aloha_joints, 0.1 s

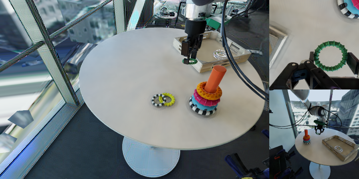R joints -5 41 9 -85 -1 112 -16, 652 43 110, -24 7 -97, -33 93 15, 62. Camera 281 510 499, 61 -32 -72, -47 -88 -1
[-0.085, 0.719, 0.157, -1.476, -0.020, 1.959, -0.279, 0.71]

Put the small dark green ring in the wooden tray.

[-0.114, 0.690, 0.136, -1.499, -0.041, 1.994, -0.323, 0.25]
